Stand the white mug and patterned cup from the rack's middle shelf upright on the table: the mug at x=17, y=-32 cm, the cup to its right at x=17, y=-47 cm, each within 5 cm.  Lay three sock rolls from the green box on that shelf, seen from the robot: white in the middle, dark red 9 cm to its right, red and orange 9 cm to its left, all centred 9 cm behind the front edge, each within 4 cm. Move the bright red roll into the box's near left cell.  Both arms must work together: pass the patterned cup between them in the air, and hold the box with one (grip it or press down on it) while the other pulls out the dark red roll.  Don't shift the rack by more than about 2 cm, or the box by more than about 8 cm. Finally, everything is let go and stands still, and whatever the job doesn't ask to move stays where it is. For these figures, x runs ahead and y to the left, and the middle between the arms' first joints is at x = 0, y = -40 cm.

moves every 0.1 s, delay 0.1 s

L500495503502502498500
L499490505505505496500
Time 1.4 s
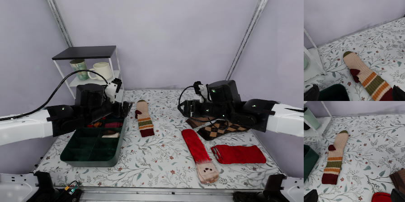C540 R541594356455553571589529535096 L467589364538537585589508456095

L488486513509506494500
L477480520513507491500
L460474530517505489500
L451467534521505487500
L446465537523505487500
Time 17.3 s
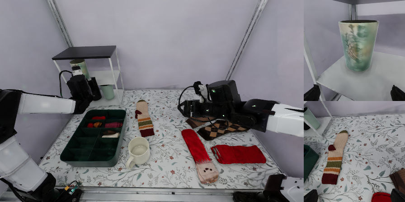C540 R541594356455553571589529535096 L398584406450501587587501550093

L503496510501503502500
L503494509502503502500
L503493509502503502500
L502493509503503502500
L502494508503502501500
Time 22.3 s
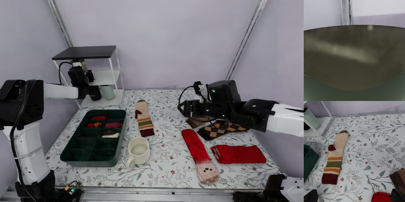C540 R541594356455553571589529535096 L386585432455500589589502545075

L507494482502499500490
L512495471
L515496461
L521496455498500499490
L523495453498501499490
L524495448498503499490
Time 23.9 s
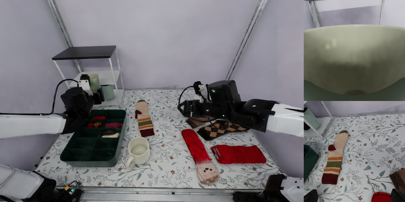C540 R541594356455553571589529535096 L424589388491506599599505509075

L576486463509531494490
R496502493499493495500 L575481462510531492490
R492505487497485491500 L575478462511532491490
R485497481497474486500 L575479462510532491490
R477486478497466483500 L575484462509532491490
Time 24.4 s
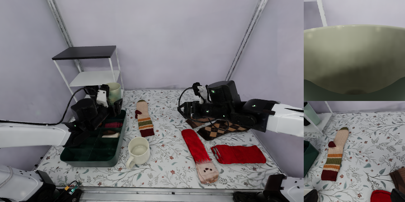C540 R540596354453557568588526539096 L455595375531507595595504469075

R470472477499459481500 L576490462507532492490
R468468474499454480500 L577491462506532492490
R468467473499453479500 L576487463506532491490
R468468471498452479500 L576479465507531489490
R468467477499457482500 L569471471508527488490
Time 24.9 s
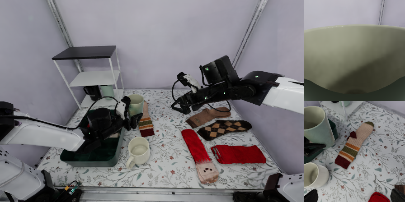C540 R528581351440566545566510574096 L484605361565513575575503434075

R467467480500461485500 L562468475508524487490
R474477480500470489500 L545466481508518487490
R482486481499477491500 L532465487507513488490
R494498480498484493500 L518463491507507488490
R499502484497490495500 L511461495507504488490
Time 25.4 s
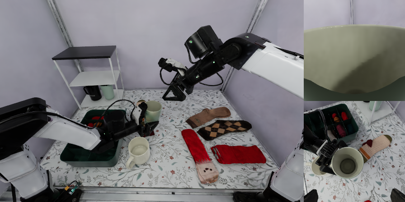C540 R516567350436572526537500593096 L503608354581512557557500418075

R501504486497493497500 L507462497507502489490
R500502489498495499500 L506463498507502489490
R498500491498495500500 L505464498507502489490
R497499492499496500500 L505464498507502489490
R498499492499496500500 L504466499506501490490
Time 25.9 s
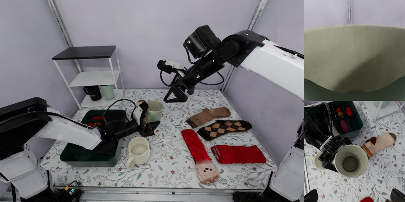C540 R517568348437575521532500595096 L504606353583510555556500417075

R498498495 L503472499505501492490
R498498497 L501480498504500494490
R499498500 L499487498502500496490
L498492499
L498495500
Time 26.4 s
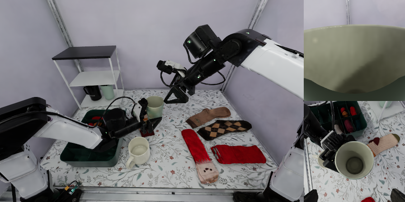C540 R516568346436575519529501596096 L506599353584501554554499416075

L498497500
L498499500
L498502501
L499504501
L499505501
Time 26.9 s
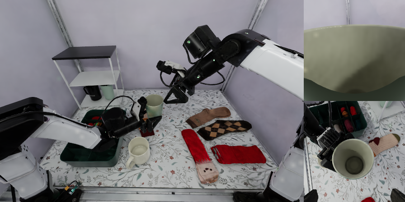C540 R516568346436575519529501596096 L506597352584499554554499416075

L499505501
L499505501
L499505501
L499505501
R490506504 L499505501
R480513507501501501500 L499505501
R473520508 L499505501
R472523510 L499505500
R477526512501503500500 L500504500
R480528513500504500500 L500503500
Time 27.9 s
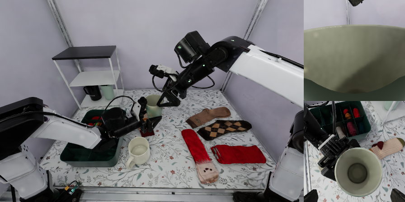C540 R509572346435574517526501597096 L506598352584499554554499416075

R483527513500504499500 L500503500
R484527512500504499500 L500503500
R486524511500504499500 L500502499
R488523510500504499500 L500502500
R493518508500504499500 L499502500
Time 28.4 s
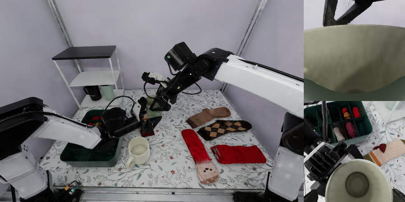C540 R502580349435574517526501597096 L506598352584500554554499416075

R496513506500504499500 L499502500
R499510505500504499500
R500509505500504499500
R501509505500504499460
R501510504499503499460
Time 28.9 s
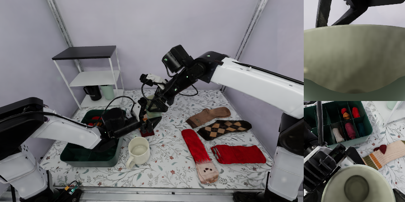C540 R501581350435574518527500596090 L506598352584500554554499416075

R500508501498502500460
R501506500499502499460 L501497501
R501504501499502499460 L502495501
R501502500 L502494501
L502493502
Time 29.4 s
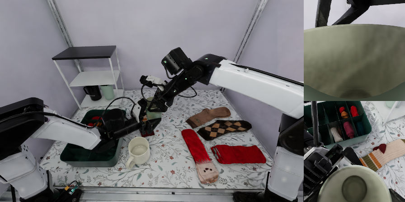C540 R501583350436574518528501596084 L505600352584502554554498416075

L501493502
L501493502
L502493501
L502493501
L501493502
L501493502
L501493502
L502493501
L501493502
L501493502
L500494502
L500494501
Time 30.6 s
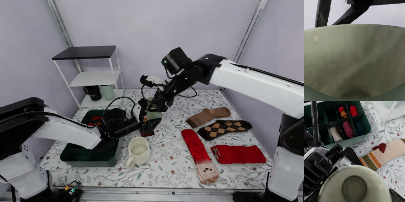C540 R501583350436575519529501596084 L506600352584502553553498416075

L500495502
L500495502
L499494502
L499495502
L499495502
L499495501
L499495501
L499496501
L499496501
R499502500 L499495501
L499496501502499499520
L499496501502499499520
R499502500 L499496501502499499519
R498496500502496502490 L499524494494503506500
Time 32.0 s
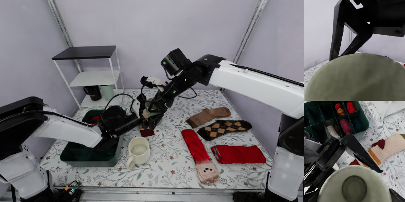C540 R502585351439577520534502594084 L506590354582490556557502418093

R498492499504493503490 L498540493489504510500
R498492499504493503490 L499540493488504510500
R497491499504493503490 L500539493489504510500
R497489500504494503490 L498535492490504510500
R498489500503496503490 L496532492491503510500
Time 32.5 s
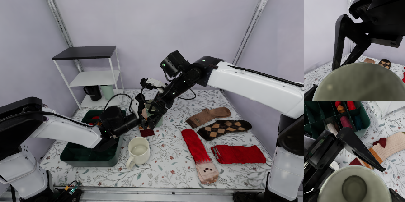C540 R502587350439577519532503595084 L505591353582490556556501417094

R498489500503498503490 L487527487492502510500
R498490501502499503490 L480521483493502508500
R498490502502500503490 L468527481488499510500
R498490502502500503490 L461534482484496511500
R499491502503503504490 L457540487475490511500
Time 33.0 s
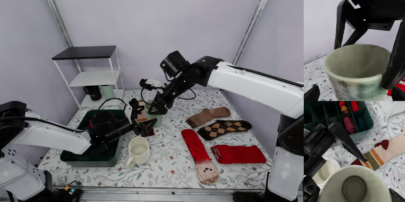C540 R501586349438577517528502596084 L497595347583497556556499417094

R499491502505505506490 L455543493468484511500
R507500492504507505490 L456545500459477511500
R516510481503510504490 L457548502453473511500
R526521469502512502490 L458549503448469510500
R528527461502513502490 L460544503446467509500
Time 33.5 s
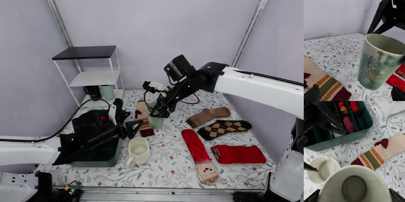C540 R504589346437575520531501595084 L481598344571517568570474434094

R528530458502514503490 L460536504447464507500
R528531460503514503490 L457534503447462507500
R523531467503513504490 L454535502447460506500
R520531472503512504490 L452536502448459506500
R513535484503511503490 L450540503449457506488
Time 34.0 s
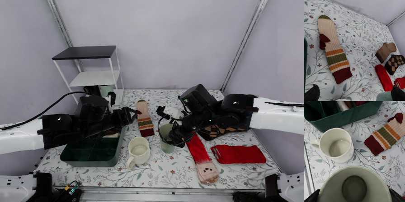C540 R517603325438575523537502593084 L473598348547552571582445486094

R509540492503510502490 L450540500450456506488
R506541501502508500490 L452537497452455504479
R505540505502508499490 L454534495453455503486
R502530508502507500490 L455532493454454502478
R500525508502506500490 L456530491454453501486
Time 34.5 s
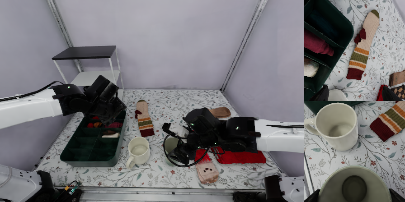C540 R521616319439575525540502591084 L460603355518581556567449553067

R500520507502506499490 L459528491455454501479
R501516506502506499490 L461526491456454501487
R502514505501506498490 L464523492461459501482
R504515505500505497490 L467521493464464501489
R504515505500505497490 L472518487470474502490
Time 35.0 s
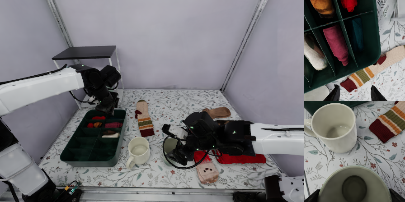C540 R520618319437573527541502591084 L450608362504596527522473594037

R504515504500505496490 L478514484475481502500
R505514503500505496490 L485512478479489504500
R507514501499504496490 L489510477482494504500
R508514500498503495490 L491509478485497505500
R509513499498502495490 L490510479486499505500
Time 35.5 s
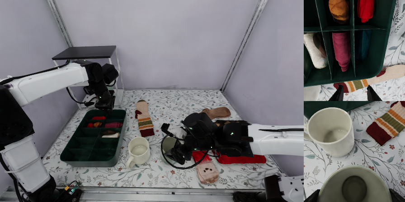C540 R519619321437571530544501590084 L446609365503599516502484599031

R509513498498501494490 L490510480486499505500
R509513497498500494490 L490510480486500505500
R509513497498500494490 L490509481487500505500
R509513497498500495490 L491506483490500504500
R508513497498500495490 L492502485493500504500
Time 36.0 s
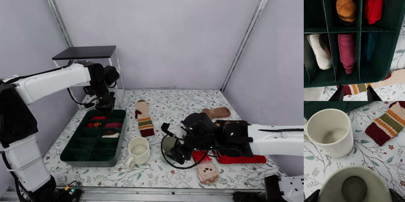C540 R519619321437571531545501589084 L445612363501600509501491600031

R508512497498500495490 L494499488495500503500
R508512497498500494490 L495499492497500502500
R508512497498500494490 L497499496
R508512497498500495490 L499500498
R508512497498500495490
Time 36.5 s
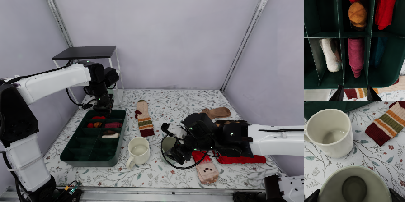C540 R518619321437571531545501589084 L443612359498600503501497600031

R509512497497500495490
R509512497497500494490
R505508498498500497490
R502503498499500499490
R502503498499500499514
R502503499499500499511
R502503499499500499511
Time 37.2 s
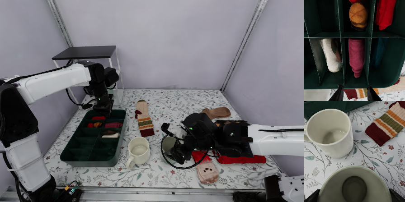C540 R520621321439573531545501589093 L443612359498600503501497600031

R498495500
R491481503503499506500
R488477504503499508500
R499471498502499505500
R509465492500499503500
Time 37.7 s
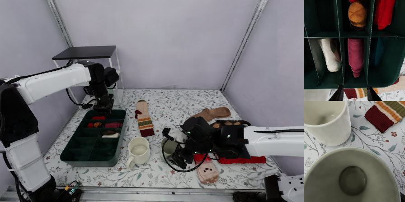C540 R522625320443577529546500589094 L444612359498600504501496600031

R513448492501499504500
R512436493502500505500
R492436498502500506492
R476442503502500506492
R447466507501497504475
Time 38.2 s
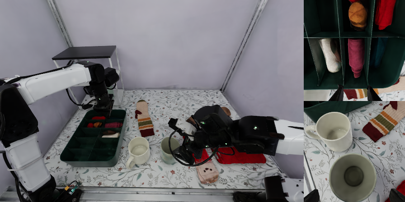C540 R524606319438572532546500589090 L444612359498600503501497600031

R426486509500494501480
R414504509500490500470
R411506511501488503483
R412503513502486507474
R411500513503483509484
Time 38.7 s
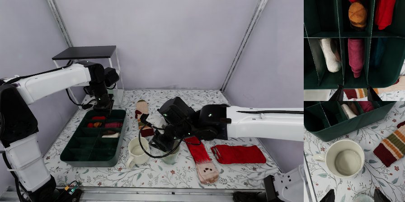C540 R498608323440575526540500591049 L444612359498600504501496600031

R414499512503482510477
R419500510503482510487
R437496504503485509488
R451491500503487508500
R469487495503490507500
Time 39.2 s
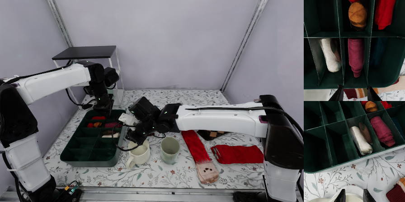C540 R471615331433572519528501596021 L444612359499600504501496600031

R479484494502491507500
R486486493502493505500
R488487493502494505500
R488487494502494505500
R488487494502494505500
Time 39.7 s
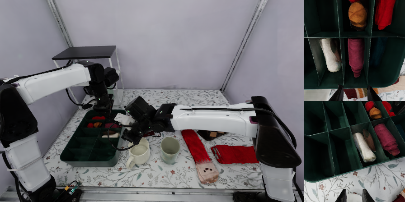C540 R468614331432571517525501597021 L444612359499600504501496600031

R489488495501495505500
R491491496501496504500
R495497498
hold
R500502501
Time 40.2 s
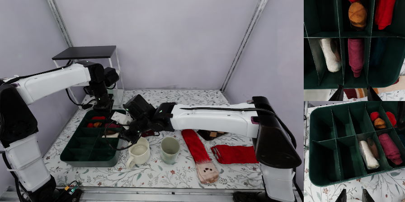C540 R466611329428567515520501598021 L444612359499600504501496600031

hold
hold
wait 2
R491507503 L501510503
R481514504 L501521506501500499500
R475521505 L500531505
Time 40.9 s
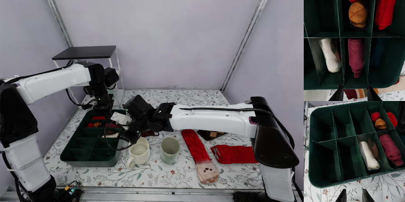C540 R464611330427567514520500598021 L443613359498600503501497600031

R476527503 L500534505501500499500
R484524501 L500527507
R491517501 L501520509503499498500
R496512502 L501517509503500498500
R498512502501503502500 L501517508
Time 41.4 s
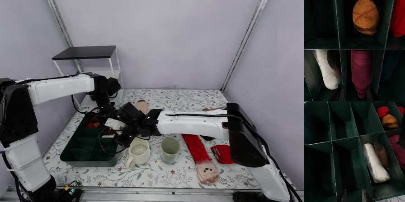C540 R457621330428568513518501598021 L443625358497600501501499600031

R500517501 L501512506
R503526500499503499500 L501507506
R505526499498502497500 L501503506
R505522499498502497500 L500502505
R505516499499503497500 L499502504
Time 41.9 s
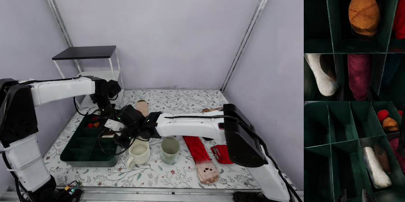C540 R455623331426566514518500598021 L443628359498600503501497600031

R506514500499503497500 L499502503
R506514499499503497500 L500502502
R507514499498503497500 L500502501
R506513499499502497500 L501502500
R507511500498502497500 L500502500
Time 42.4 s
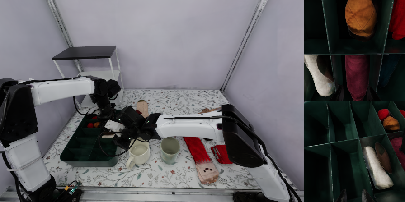C540 R455624331425565514518500598021 L443628360499600504501496600031

R507511499498502496500 L500502500
R508511499498502495500 L500502500
R508510499498502495500
R508510499498501495500
R508510499498501495500
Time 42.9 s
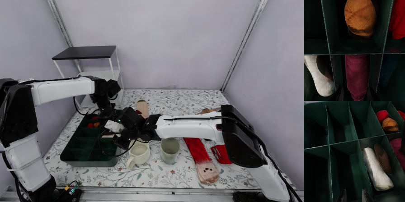C540 R454624331425564515520500598021 L443628360499600504501496600031

R508510499498500495500
R508509499498500495500
R507509499498500496500
R507509499499500496500
R507509498499500496500
R506508498499500496500
R505508498499500496500
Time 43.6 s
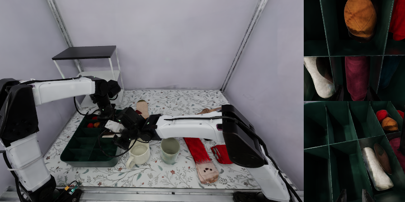C540 R455624331425564515520500598021 L443628359499600503501497600031

R504508499499500497500
R503508499499500497500
R503508499
R503508499
R503508499
R503508499
R503508499
R503508499
R503508499
R503508498
R502508498 L501503501
R503508499 L502507501501499500500
R503508499 L503510501
R503508499 L503513501502499500500
R503508499 L502516499501499501507
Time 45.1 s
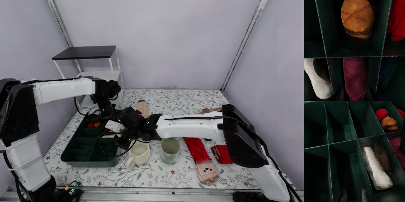C540 R455624331426565515520500598021 L443629360499600504501496600031

R503508499 L502518498500499501507
R503508499 L501518499
R503508498 L501518499500499501496
R503508499 L500514499501500501495
R503508499 L500509499
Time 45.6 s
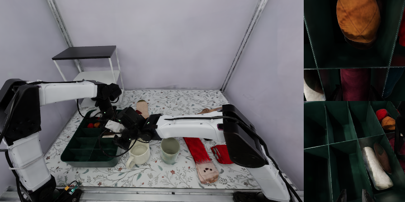C540 R455624331426565515520500598021 L443634360499600504500496600035

R503508499 L500507498
R503508499 L500506498
R503508499 L500506498
R503508499 L500506497
R503508498 L500505497
